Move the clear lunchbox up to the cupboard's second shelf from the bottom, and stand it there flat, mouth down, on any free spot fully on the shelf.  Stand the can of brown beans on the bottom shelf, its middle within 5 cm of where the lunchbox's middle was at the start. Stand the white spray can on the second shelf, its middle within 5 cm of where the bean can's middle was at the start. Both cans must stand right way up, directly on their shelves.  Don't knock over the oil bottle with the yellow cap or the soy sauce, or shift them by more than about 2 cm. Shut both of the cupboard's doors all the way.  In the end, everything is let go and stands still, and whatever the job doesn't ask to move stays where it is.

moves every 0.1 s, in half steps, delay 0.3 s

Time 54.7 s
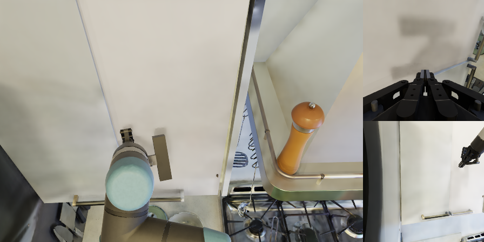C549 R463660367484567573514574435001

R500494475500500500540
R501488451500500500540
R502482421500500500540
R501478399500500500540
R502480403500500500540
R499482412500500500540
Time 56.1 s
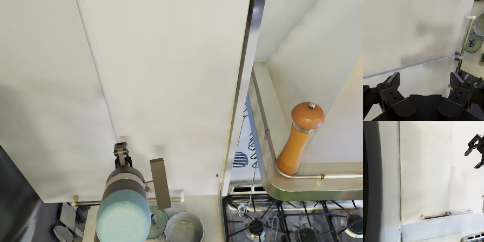C549 R463657350484567573514574434083

hold
hold
hold
hold
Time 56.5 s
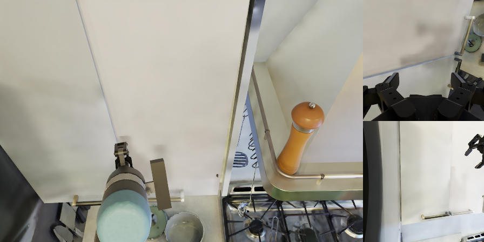C549 R463657350484567572514574434085

hold
hold
hold
hold
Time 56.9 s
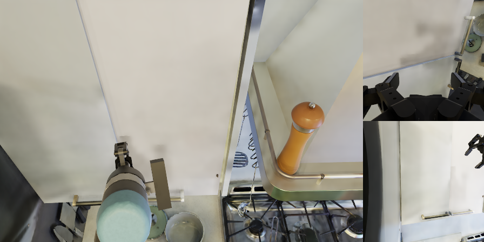C549 R463656350484567573514574434085

hold
hold
hold
hold
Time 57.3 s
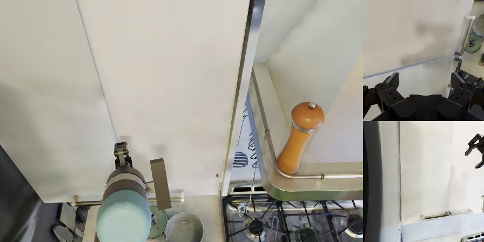C549 R463656350484567573514574434085

done
